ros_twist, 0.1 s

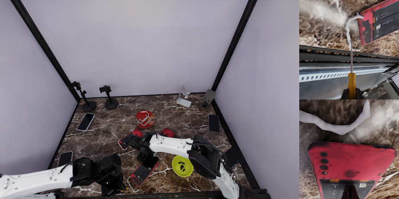R 170 -7 22, -19 9 -98, -60 -80 4, 0. L 53 101 97, -21 -49 -84, 50 -79 34, 12. Camera -63 -41 826, 68 0 -73, -3 -100 -3

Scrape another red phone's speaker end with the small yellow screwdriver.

right_twist: {linear: {x: 0.002, y: 0.000, z: -0.008}, angular: {x: 0.00, y: 0.00, z: 0.00}}
right_gripper: {position: 0.000}
left_twist: {linear: {x: 0.003, y: -0.006, z: 0.029}, angular: {x: 0.00, y: 0.00, z: 0.00}}
left_gripper: {position: 0.000}
